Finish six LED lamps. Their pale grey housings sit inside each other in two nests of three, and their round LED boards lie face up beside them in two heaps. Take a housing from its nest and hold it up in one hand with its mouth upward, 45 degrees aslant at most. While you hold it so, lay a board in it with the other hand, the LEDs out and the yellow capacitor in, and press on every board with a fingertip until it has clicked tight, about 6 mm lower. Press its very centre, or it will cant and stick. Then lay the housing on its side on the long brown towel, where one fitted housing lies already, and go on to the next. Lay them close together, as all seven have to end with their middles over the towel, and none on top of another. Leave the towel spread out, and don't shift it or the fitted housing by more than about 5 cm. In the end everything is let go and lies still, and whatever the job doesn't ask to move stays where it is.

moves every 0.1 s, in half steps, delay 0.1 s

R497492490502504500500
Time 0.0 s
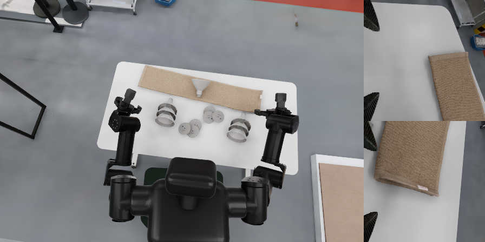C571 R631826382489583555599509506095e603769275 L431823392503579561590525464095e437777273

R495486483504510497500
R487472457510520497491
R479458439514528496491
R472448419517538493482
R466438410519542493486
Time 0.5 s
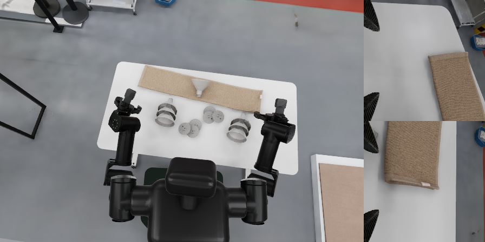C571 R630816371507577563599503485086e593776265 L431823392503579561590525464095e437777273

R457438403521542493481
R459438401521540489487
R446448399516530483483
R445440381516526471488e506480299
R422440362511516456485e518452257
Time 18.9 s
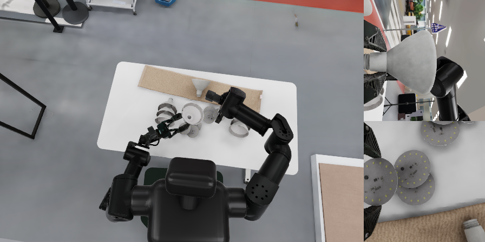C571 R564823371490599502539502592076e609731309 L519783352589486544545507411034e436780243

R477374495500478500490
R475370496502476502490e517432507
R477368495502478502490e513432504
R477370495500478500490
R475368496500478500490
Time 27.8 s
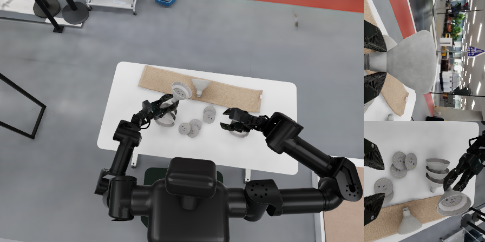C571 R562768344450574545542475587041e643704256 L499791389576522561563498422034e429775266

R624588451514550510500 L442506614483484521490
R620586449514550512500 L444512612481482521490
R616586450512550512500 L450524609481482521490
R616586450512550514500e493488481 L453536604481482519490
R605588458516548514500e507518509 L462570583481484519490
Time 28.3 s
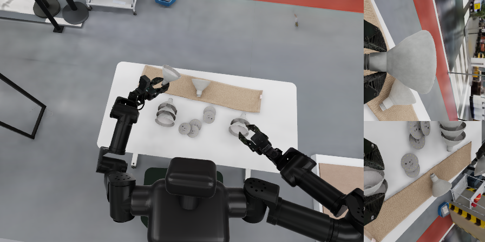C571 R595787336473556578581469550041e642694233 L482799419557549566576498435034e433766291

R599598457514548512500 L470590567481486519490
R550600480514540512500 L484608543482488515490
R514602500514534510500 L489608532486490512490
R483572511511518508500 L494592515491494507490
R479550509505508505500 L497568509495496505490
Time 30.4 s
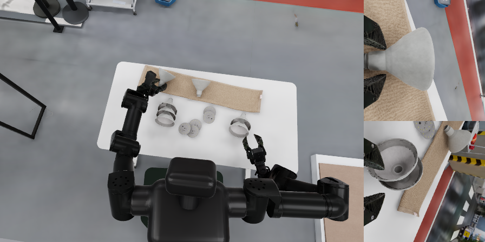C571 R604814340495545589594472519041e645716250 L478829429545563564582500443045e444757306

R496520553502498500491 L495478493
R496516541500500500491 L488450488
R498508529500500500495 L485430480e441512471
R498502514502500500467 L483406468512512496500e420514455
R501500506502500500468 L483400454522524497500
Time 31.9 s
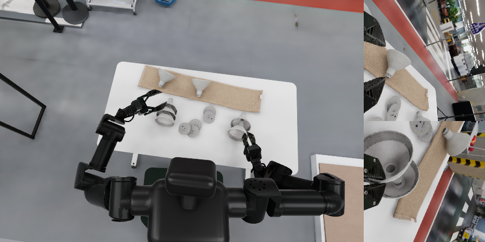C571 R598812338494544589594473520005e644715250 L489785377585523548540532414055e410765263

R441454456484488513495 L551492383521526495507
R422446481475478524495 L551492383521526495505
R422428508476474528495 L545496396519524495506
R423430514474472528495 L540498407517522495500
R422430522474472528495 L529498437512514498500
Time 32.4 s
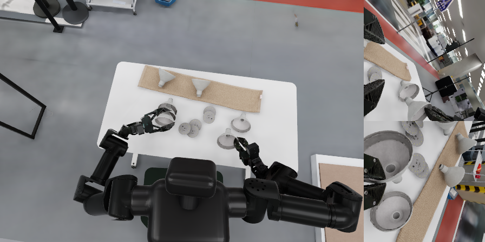C571 R578801331466560573591499542005e645704242 L501782350594510531523547415063e410767252

R419432524474472526495 L520502459506508499500
R416436535474472528495e504506538 L509498480
R412440544474472530495e506528568 L503502493
R414454549474472528495
R411456552474470528495
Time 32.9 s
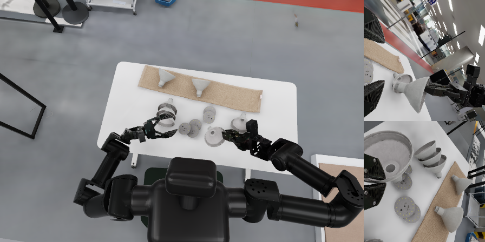C571 R557789337435564542573536558005e644707251 L504782345595509528520550416064e411767249

R410454558474470530495
R408452559472470531495
R417458551476474528495
R424460546480478525495
R450474530484486517495
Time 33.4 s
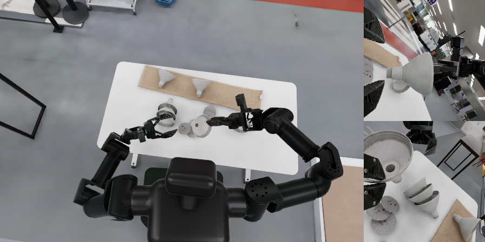C571 R537780348415551508546566560005e638720277 L504782345595509528520550416064e411767249

R465482522492490511495
R485492510497496505495
R495498505
hold
hold
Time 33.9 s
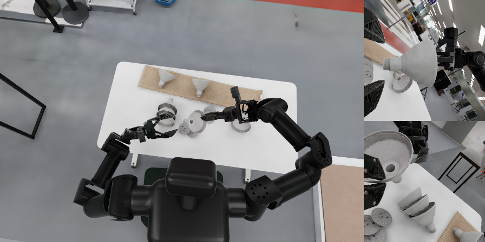C571 R532778351412548503541570559005e634723285 L504782345595509528520550416064e411768249

hold
L508502501
L516502502
L537504506498502498500
L554502510495502497500
L561504513495500497490
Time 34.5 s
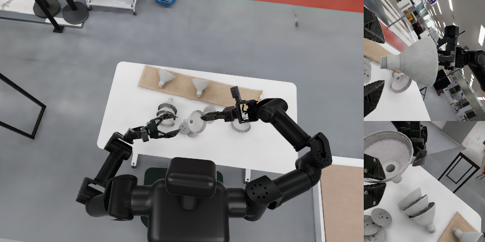C571 R532778351412548503540570559005e634723286 L510783346596509527520548414064e414770251

L559502515500500498490
L544500511500500500488
L526500508500500500493
L511498504500500500460
L505500503500500500460
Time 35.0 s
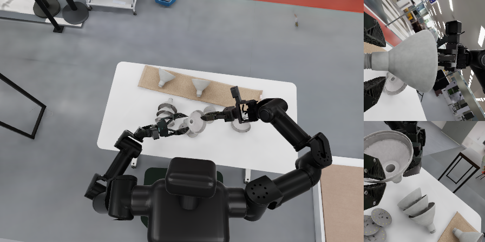C571 R532778351412548503540570559005e634723286 L520784348596508527521547414044e420773254

L500500502500500500460
L500498500500500500468
L500498500500500500469
L500498500500500500468
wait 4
R500498500500500500525
R500500500500500500525
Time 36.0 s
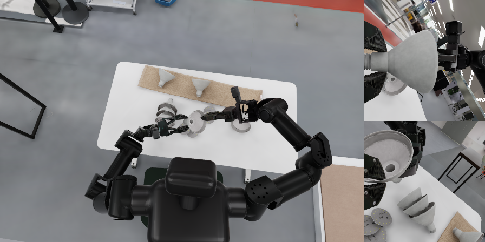C571 R532778351412548503540570559008e634723285 L520784348596508528521547414033e420773254

R500500500500500500521
R500502500500500500509
hold
hold
hold
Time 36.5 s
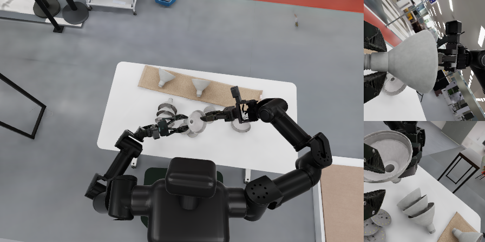C571 R532778351412548504540570559029e634723285 L520783348596508528521547414033e420773254

hold
R510496498
R520488499
R551478500501498496506
R571468503503498493506
R564500523509496476514 L492500501497498496490
R543538530512490460512 L484500504495498495490
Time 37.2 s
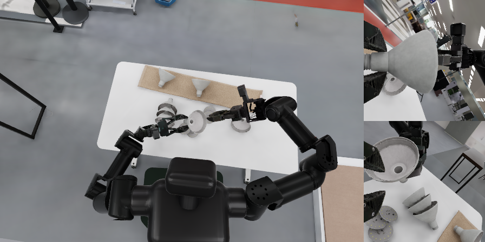C571 R544776351416555502544566561036e634719285 L520783348596507528522546414033e420773254

R521550531513484453517 L469500507488494488490
R517550532511484454512 L457498509483492482490
R513550532511484456517 L451504509481490481490
R513554530511484456512 L451502511483490480490
R508560529511484454516 L451502509483490480490
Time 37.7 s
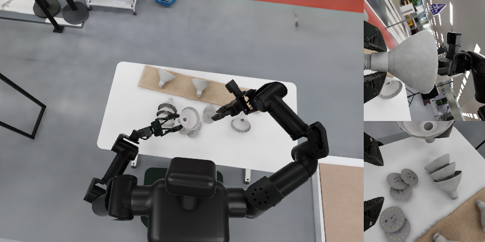C571 R551791358446584499557537573060e625718298 L509783351594497534533530411033e419773250

R504564528511484454511 L451500509481490481490
R498568525511484454515 L451500509481490481490
R496574525511484454510 L453500509481492481490
R487580522511482456514 L464502505486494486490
R485582521509482454510 L476502504491496491490e508502487
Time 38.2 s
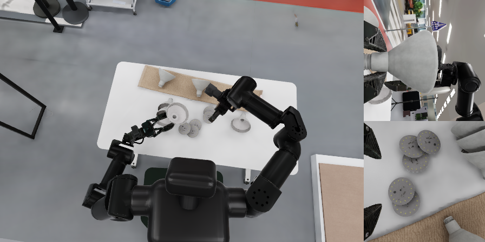C571 R552810366486599506555503583078e608720312 L498783353590487543544509411033e419773245

R484576515508486458512 L488502502e509504491
R484568513507488465508 L496500503
R491548507505492477506e433498522
R492530503502494486500e454484517
R506506511503498491500
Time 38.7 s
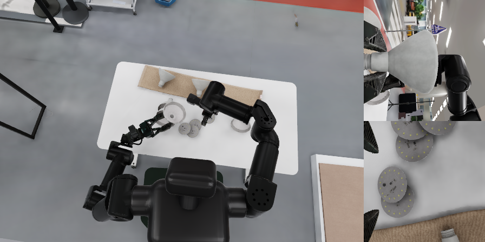C571 R549825369512599511545485588091e589724320 L496783353589487543544506411033e419773244

R501500506
hold
hold
hold
R505510503
R505524505
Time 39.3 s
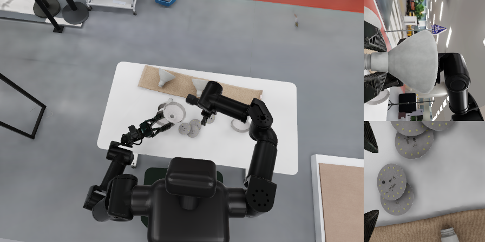C571 R550825370512599511545484588091e587724321 L496783353589487543544506411033e420773244

R509546505
R509562503
R510554498e484512500
R506538497e486506502
R505514503502500498475
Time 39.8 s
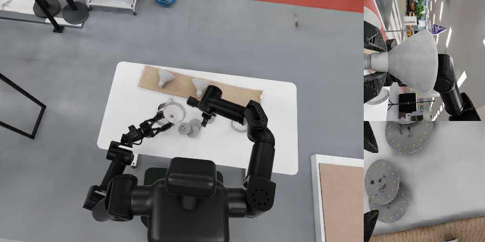C571 R551837371512599511545485588091e585727320 L496783353589487543544506411033e420773244

R503502504502500498475
R500502498500500500479
R500502498500500500490
R500502498500500500490
R500502498500500500490
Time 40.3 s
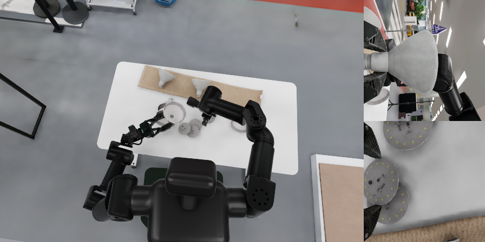C571 R551837371513598512545483588077e584726320 L496783353589487543544506411033e420773244

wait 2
R500488498
R498474498
R496442501
R494416503500496500490
R484394504498486502490e514420510
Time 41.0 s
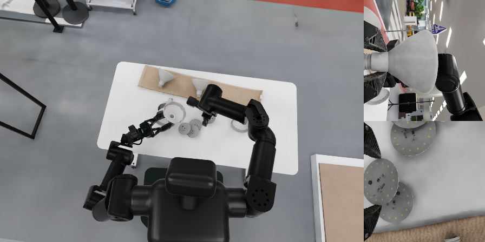C571 R551828369513599510544485588077e586720321 L496783353589487543544506411033e420773244

R478380503496478503490
R479368505498470500490
R478366503498468500490
R476366502496468501490
R478366503496468501490
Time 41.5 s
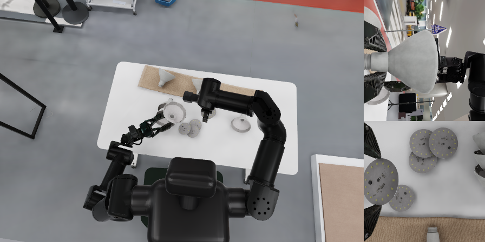C571 R544798366508600505521493597077e588697321 L496783353589487543544506411033e420773244

R478364503498466500490 L506500499
R476366502498466500490 L514500500
R461374494498468500490 L528498500
R445386486498468500490 L538498496
R415422472498472500490 L534498497
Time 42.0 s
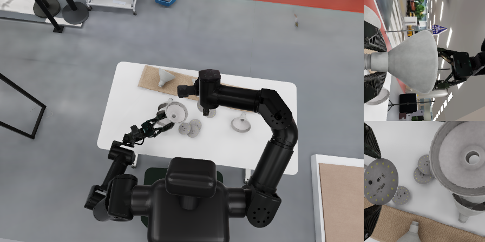C571 R534768363505600501491499600077e585676316 L501783353589487544545506411033e421774244

R395454463498478500490e442492507 L524498498
R394482457498484500490e440516517 L512498498
R403500460498488502490 L506498497
R431504470498492500490
R455500483
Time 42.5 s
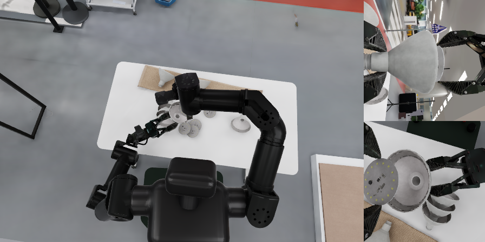C571 R511763353505600500478501598077e574674317 L503783353589487543544507411033e422775244

R481498495
R494498499e501508504
Re507508503
hold
hold
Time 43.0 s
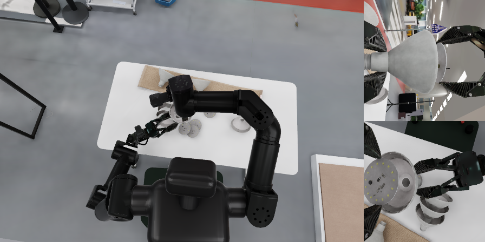C571 R509763353505600500478501598077e570675317 L504783353589487543544506411033e422775244

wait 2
R498504500496498503490
R496508501492496503490
R494520501488498504490
R492528501486498504490
R494528499490498502490
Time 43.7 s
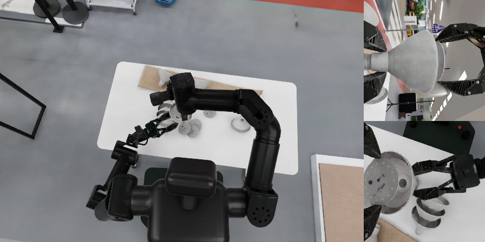C571 R507766353502600493475508597077e571677318 L504783353589487543544506411033e422775244

R494524499e498530512
R495514497498500500514e500524510
R495508495498500500508
R500502498500500500505
hold
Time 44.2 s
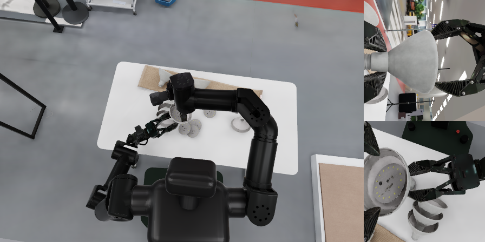C571 R507768352502600491475509596084e570681320 L504783353589487543544506411033e422775244

hold
hold
hold
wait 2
R504488501
R507476503
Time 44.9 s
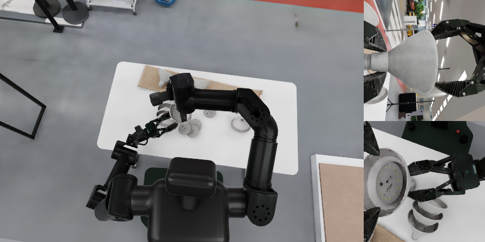C571 R507768352502600491475510596084e573681320 L504783353589487543544506411033e422775244

R509466505500502516483
R511462504501504532483
R515464506500506538469
R513468504500506538477e607544488
R510478500498504529480e577540490
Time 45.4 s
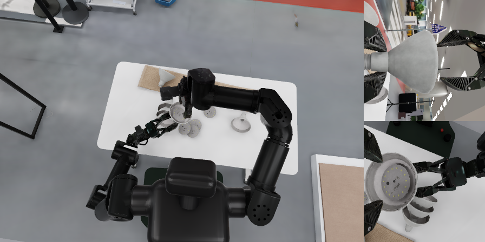C571 R509759354478597492477503597055e588683318 L504783353589487543544506411033e422775244

R506488499499502518489
R500496498499500508494
hold
hold
hold
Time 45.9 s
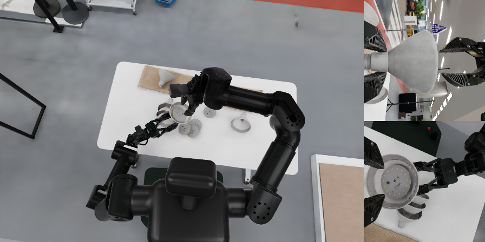C571 R510758354470595492478501597045e597688317 L504783353589487543544506411033e422775244

hold
R496510499498500502474
R491522497499500504474
R489536496497500507461
R487542494497500507473
R489542494498500502485
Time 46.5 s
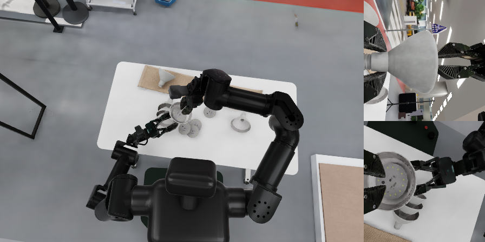C571 R507764353466594491478501597000e597691318 L504783353589487543544506411033e422775244

R487538494
R489532494
R493528495
R496522499
R495522497
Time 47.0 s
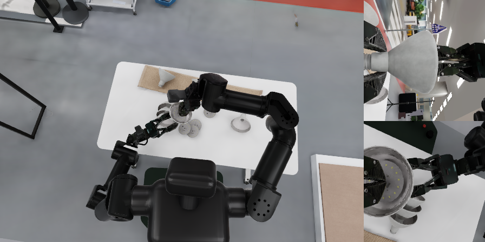C571 R505771352466593491477501597000e596696319 L504783353589487543544506411033e422775244

R497524496
R498526498
R497524496 L502494500
R497522496 L502490500
R499518496 L504486499
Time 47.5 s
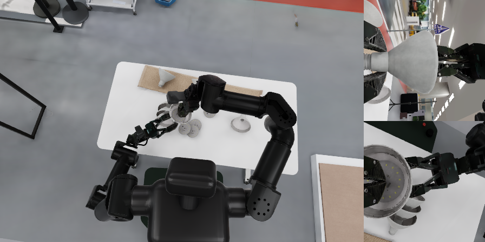C571 R504774353465593491478501597000e595698319 L503785353589489544545505411033e422775244

R499516496e498516502 L504486499
R503504495e500510502 L504484499
R505494495 L504482499
R512468498 L504484499
R516446502 L502490502
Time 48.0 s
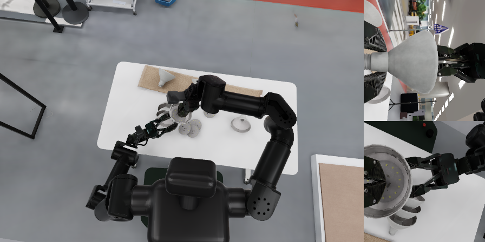C571 R505771352466593490477502597000e596697319 L504783352589487543544507411033e422775244

R521436507500500500531
R522430511502500500531 L496518501
R518448509502502500539 L496518499
R511464508502502500524 L498512500
R507484503500500500514 L498508500
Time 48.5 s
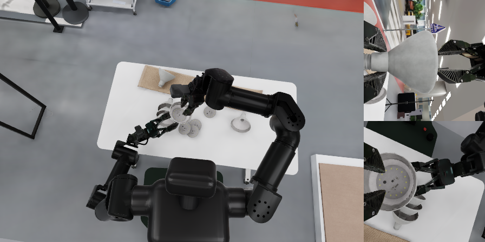C571 R509759353466594490477502597040e598691317 L504782353589486543544506411033e422775244

R503494504502500500505 L498504500
R503498504
hold
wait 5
R512504496502506502500 L492502511498498502490
R525506492505510503500 L485504522497496505490
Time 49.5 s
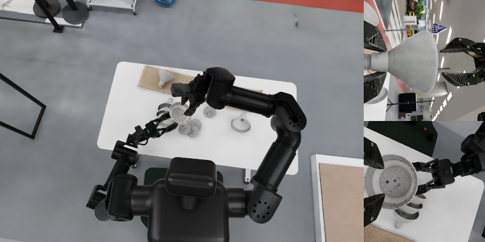C571 R510758354466594492479500598044e602691315 L503784353589488544545506411033e421774246

R554514482507520507500 L465504550493492509490
R577520476511532508500 L448504571488488512490
R603528470514540512500 L431502593484484517490
R612532467518544513500 L429506602483484519490
R621544471516546514496 L425504606485484519490
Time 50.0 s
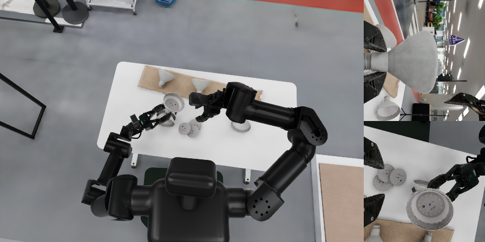C571 R531763349459590516509487599044e622699300 L490788372584506554554501416033e416771254

R618550476515544516500 L425506606483484519490
R620558480513546516500 L423506607483482519490
R620564480512546514500 L425502606483484519490e500480577
R620566480512546514500 L427508604483484519490e507478584
R624570479512546512500 L427504608483484519490
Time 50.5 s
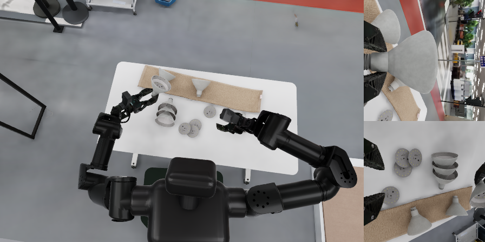C571 R562777346460577549552475582041e642706261 L467793401570533564568497427033e414764274

R626570477512546512500 L429518604481484521490
R622570475510546515500 L432528601481484521490
R623572473510546515500e489454413 L448562583483484519490
R624572477510546513500e490460445 L460586567482484517490
R623584471508546513500 L474610542482488515490
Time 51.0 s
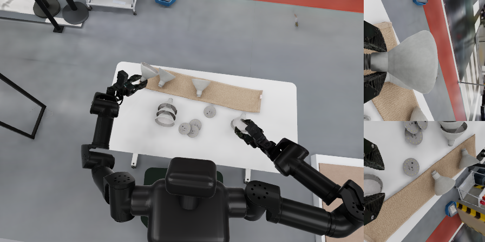C571 R592790344475563574583474550041e644702238 L451809422552555565579499438033e421757294

R618580476510544515500 L483608533486490514490
R587588489506538513500 L491594520491492509490
R557590505506532511500 L498572510495496505490
R516568512503518508500 L499546506
R503550506499510504500 L505532503
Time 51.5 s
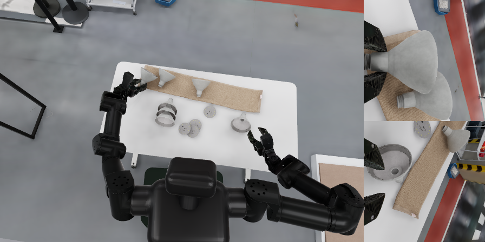C571 R609808345491556583595480523041e645706240 L448829426545562564582500443033e431754304

R495520507 L507512503
R498510500 L506502501
L504496501
L504498501
L504498501
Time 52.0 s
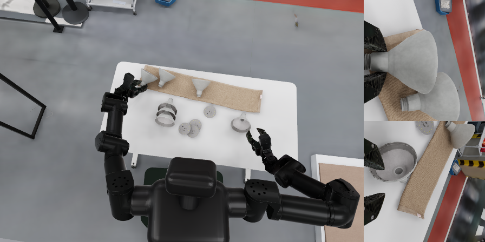C571 R609810345492556583596481523041e645709243 L448830426545562564582500443033e433752307

L506498501
L506498499
L504498499
hold
hold
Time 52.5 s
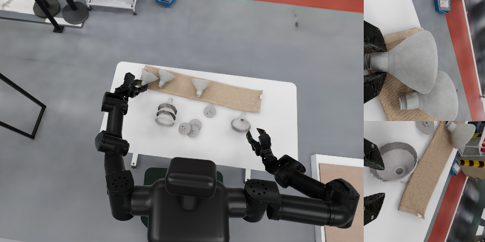C571 R609810345492556582596481522041e645709244 L449830426545562564582500442033e434752307

hold
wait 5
R499506506 L500500500500500500515
R500512514 L500500500500500500515
R497524531 L500500500500500500513
R497532545 L500500500500500500506
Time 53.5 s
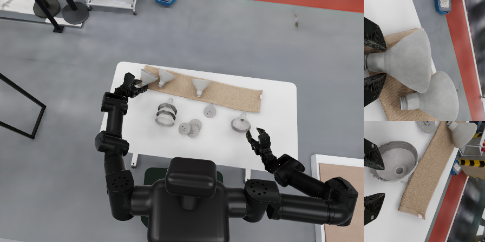C571 R609813348492556582596481522041e645711247 L449830426545562564582500442045e432753306

R491530550502500500492 L497488496
R493528550502500500492 L495476495
R492520540502500500491 L490448487
R494512529502500500494 L487428482
R496502515500498500467 L483406470514512498500
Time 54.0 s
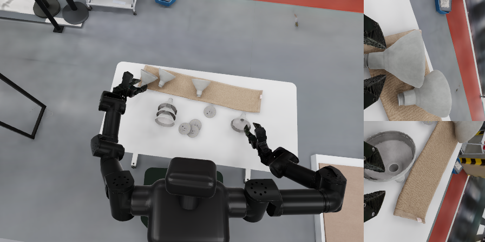C571 R608820357493556583596481521031e644718256 L447820423545562564582500442046e425755299

R499498506500498500468 L484396458521524495500
R501496504502500500478 L477398443525528494500
R501496504502500500495 L481390442531532493500
R500498502500500500495 L507412426531532493500
R500498500500500500495 L530430415529530494500
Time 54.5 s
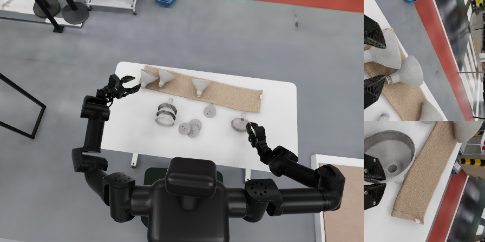C571 R608820358492556582596481522005e644718256 L445793410565543562564512424046e409756283

R502482500 L564464405523528494505
R504470497 L577484407520524497505
R500438490498498502495 L589494404519522495507e504532433
R495412483497496505495 L585492406519522495505e508530436
R454408491489484518495 L587494406519522495506
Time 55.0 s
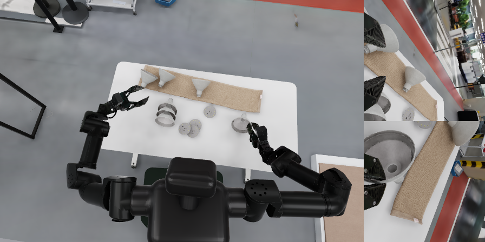C571 R607810355490558581595483525005e645713251 L465786385580528552546526415052e405760266

R410426495478474528495 L585492408519522495500
R387432503477470532495 L587494406519522495506
R384438506477470532495 L587494408519522495500
R382444506475470532495 L589494406519522495506
R378444506475468532495 L589494406519522495500
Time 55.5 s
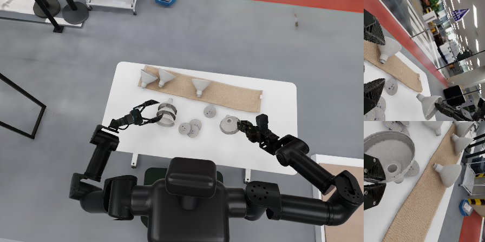C571 R579796352453567557585519548005e645709251 L488783362591516539530540414060e407765255

R380446506477468532495 L580494415516520496505
R379448504475468532495 L570496427514516496500
R379450502473468532495 L547496450512512496500e519516481
R377448504475468532495 L531498467506508499500e518514487
R387454503476470530495 L512500488
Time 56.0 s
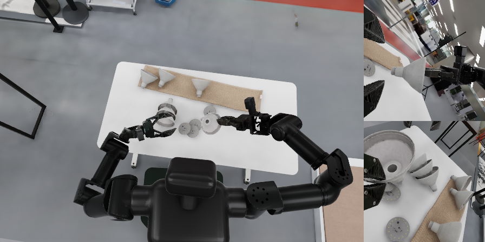C571 R548784351422558522558555560005e641714270 L503782345596509528520549415064e411768249

R399460501478474528495e457542588
R429472501485482519495e467536560
R451484499490490512495
R480496499495496505495
R492496499
